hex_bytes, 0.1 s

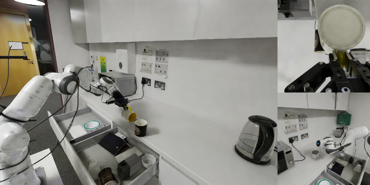R -92 457 1000, 58 50 -64, 74 0 67, 16. Camera 580, 1 31 95, 100 -2 0

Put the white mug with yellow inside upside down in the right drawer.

7ED7DE8098078117A9FFE
